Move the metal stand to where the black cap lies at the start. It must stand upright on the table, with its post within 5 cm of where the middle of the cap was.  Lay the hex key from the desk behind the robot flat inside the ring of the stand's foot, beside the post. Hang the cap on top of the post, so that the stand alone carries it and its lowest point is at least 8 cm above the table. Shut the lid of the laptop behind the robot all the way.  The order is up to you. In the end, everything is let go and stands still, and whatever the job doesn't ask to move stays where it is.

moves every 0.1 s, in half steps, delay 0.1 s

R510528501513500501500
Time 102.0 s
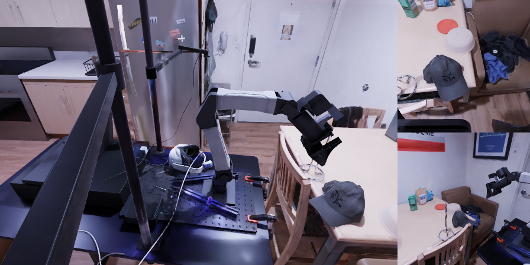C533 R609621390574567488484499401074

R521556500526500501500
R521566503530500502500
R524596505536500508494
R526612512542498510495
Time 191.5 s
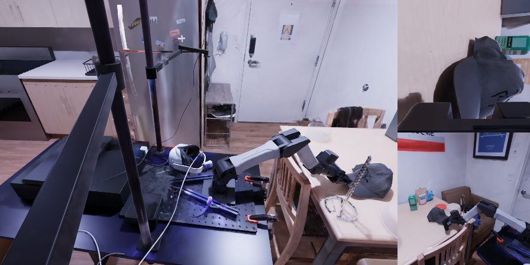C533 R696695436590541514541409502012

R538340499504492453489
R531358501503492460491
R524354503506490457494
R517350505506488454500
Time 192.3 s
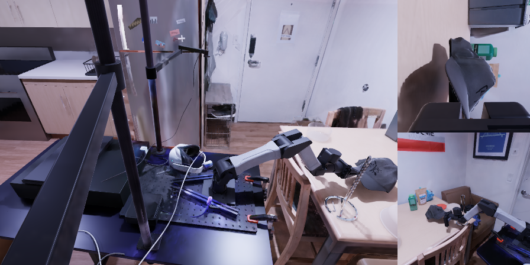C533 R701680435596518523518402503003

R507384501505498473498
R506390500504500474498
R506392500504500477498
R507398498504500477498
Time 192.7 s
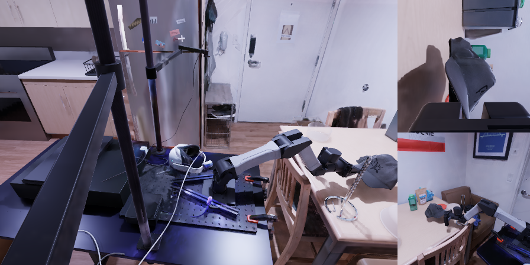C533 R701676436596514524514401503003

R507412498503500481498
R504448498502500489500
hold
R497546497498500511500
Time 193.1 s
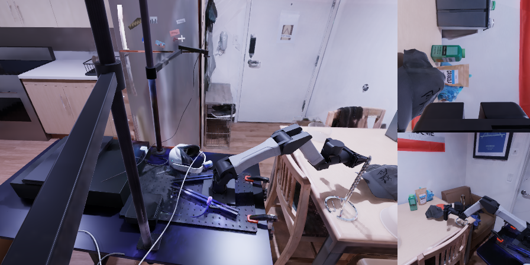C533 R703658436597499524499400500000

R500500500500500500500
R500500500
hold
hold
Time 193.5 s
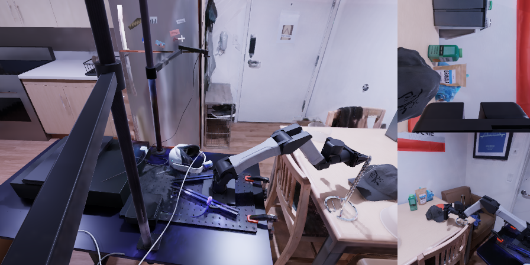C533 R703657436597498524498400500000

R488528492500502516514
R475556483496504531512
R476550485498502530511
R477554480498504536508
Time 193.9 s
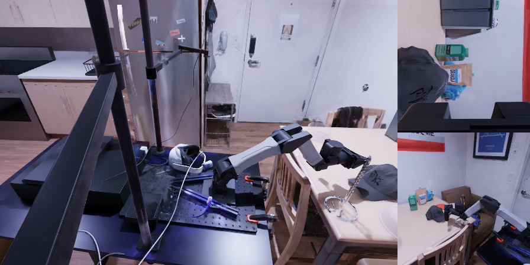C533 R700664434597508524508400502011

R474558478498506541513
R478546483499506534506
R475562480500506540510
R470576479500506545512
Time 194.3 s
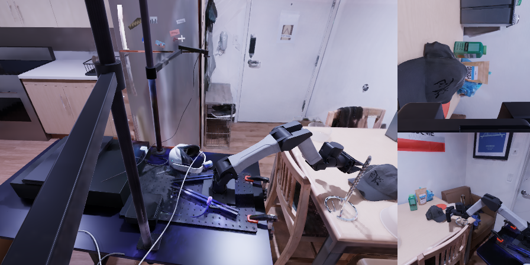C533 R697670432595521522521402504030

R473570479500506543506
R477582480500508543504
R482588484498508541506
R487570491501506533500
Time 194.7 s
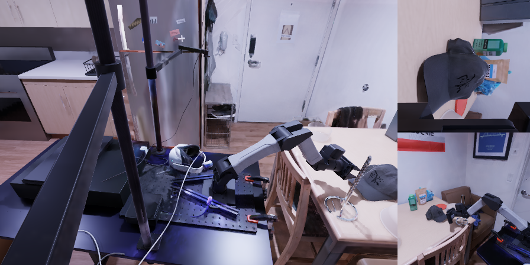C533 R693680429590538520538408505041

R498568496500506527500
R505574497500506524500
R505586497500506524500
R497594495500506524500
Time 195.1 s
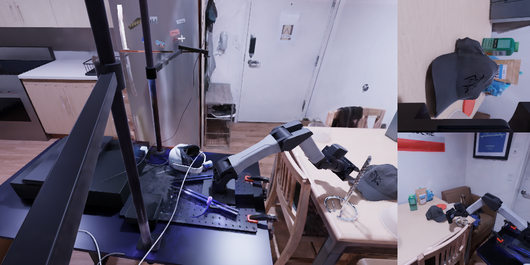C533 R696681430589542520542409505041

R490604494499506526500
R490598494499506526500
R494586495500506521500
R494576495500506518500
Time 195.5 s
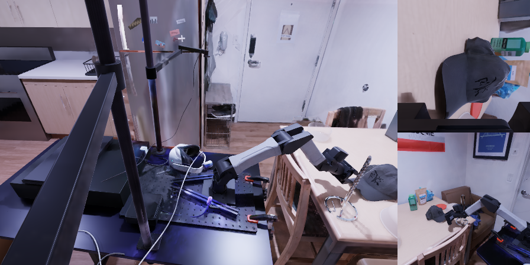C533 R696689430586547519547412505041

R494572495500506518500
R494572495500506518500
R494576495500506518500
R492576493500506518500
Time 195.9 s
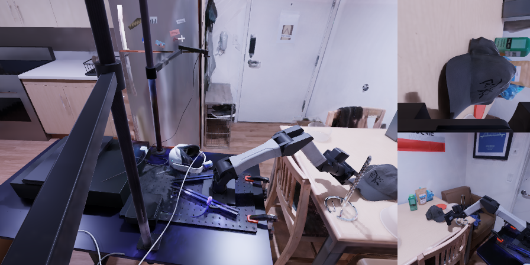C533 R697690430585548519548413505041

R488570492501506517500
R485566492500506516500
R487560494500506516500
R488558492501506514500
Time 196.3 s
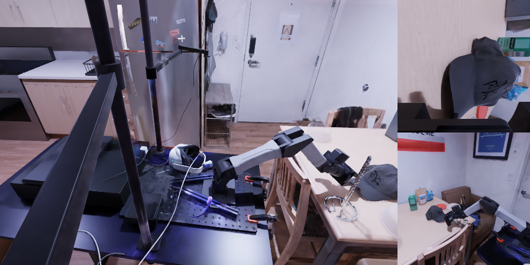C533 R697692430585550519549413505041

R488558492501506514500
R488556492501506514500
R485552492499504513500
R487538494499504510500
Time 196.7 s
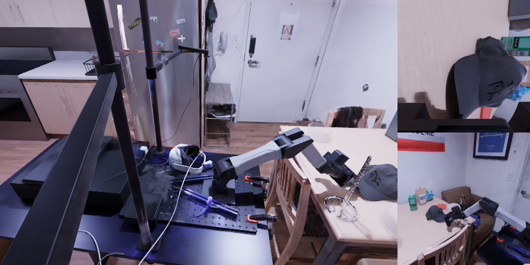C533 R696698430583553519553415504041

R495516496
R503496497
R506486500
R506486500
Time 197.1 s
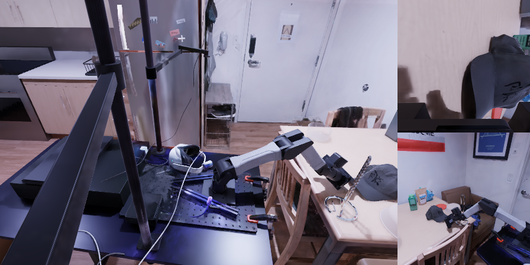C533 R695701429581556518556417504041

R504490501
R504490501
R504490501
R503490503
R504490501
R504490501
R503492503
R503492503
R503492503
R503492503
R504492501
R503492503
R503492503
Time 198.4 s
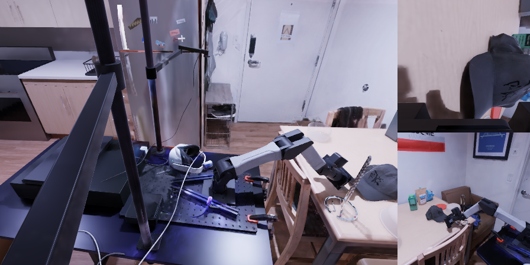C533 R695700429581556517556417504041

R502494501
R502496501
R502496501
hold
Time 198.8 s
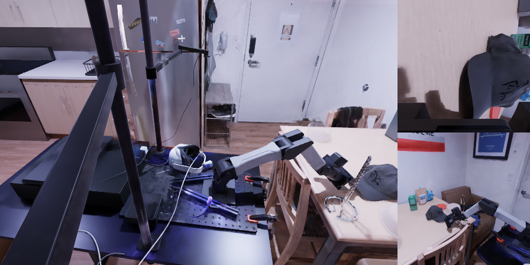C533 R695700429582555517555417504041

hold
R511502502500500497500
R521508503501500493500
R531512504502500489500
R530534502501500490500
R523554501501500496500
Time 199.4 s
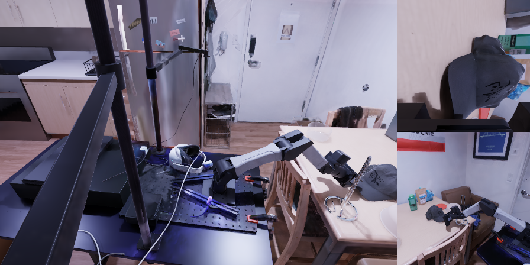C533 R702694430587546518547411502041

R517558499500500497500
R514552499500500500500
R503554497
R498556499499500504500
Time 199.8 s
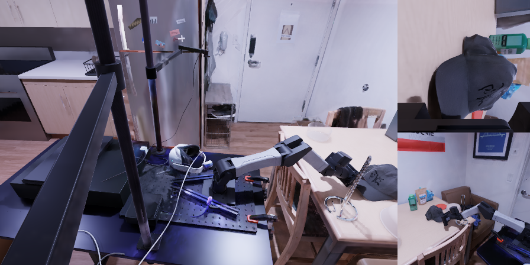C533 R707694431590540518540409501041

R497556497
R501556498499498504500
R503556500499498504500
R503556500499498504500
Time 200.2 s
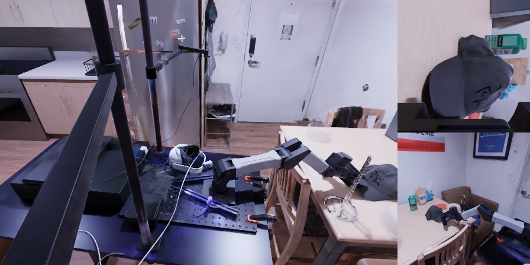C533 R709694431591536518537407500041

R497556497498498509500
R490558496498498511500
R486560495498500514500
R486560495497500516500
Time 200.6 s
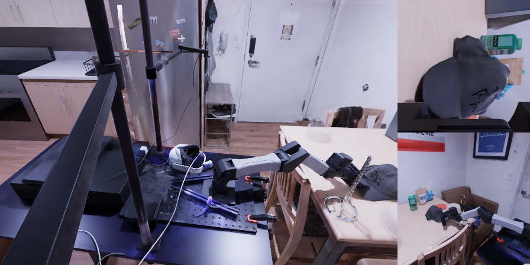C533 R711693432592533518534406499041

R486560495497500516500
R483562495497498516500
R483562495497498516500
R483556495498500514500
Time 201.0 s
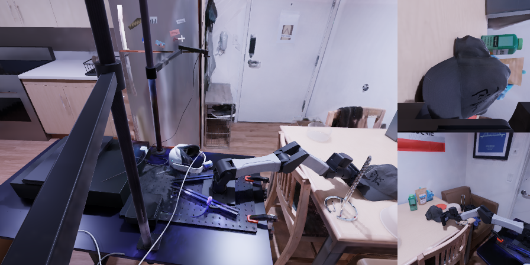C533 R711693432592533518534406499041

R484554494498500514500
R484552494497500513500
R486550495497500513500
R486550495497500513500
R486548495498500511500
R486546495498500511500
R486546495498500511500
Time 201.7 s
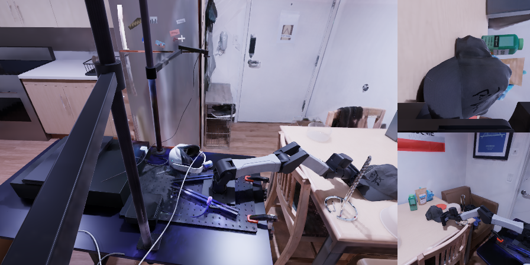C533 R711694432592534518534406499040

R484524494497500513500
R483502495497500513500
R477486493498500514500
R474468493498500517500
R465464491500500516500
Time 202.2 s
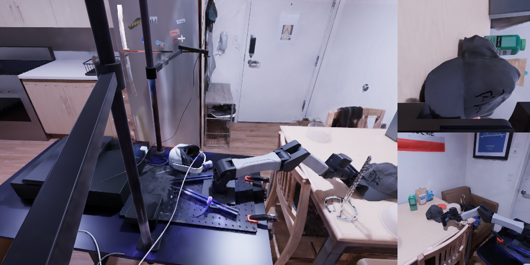C533 R708695431591538518538408502039

R458458490499500513500
R455456490501502511500
R460452491502502507500
R471454493503502503500
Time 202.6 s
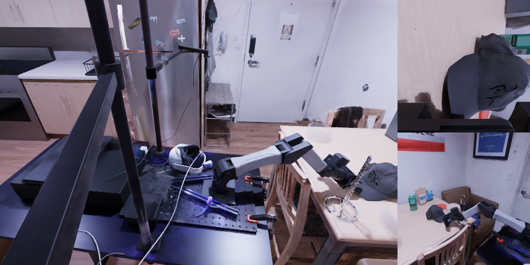C533 R699701429584551517551414504039

R484440497504502495500
R500422500505502488500
R507434501505502488500
R514442502506502487500
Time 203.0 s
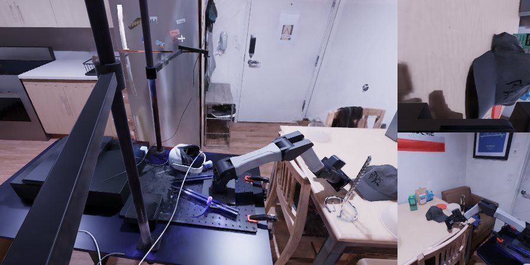C533 R694703428583554517554416505039

R514450502506502487500
R516448503506502487500
R516454503506502487500
R516460503506502487500
R516466503506502487500
R516472503506502487500
R516476503506502487500
R516476503506502487500
R516476503506502487500
R516476503505500488500
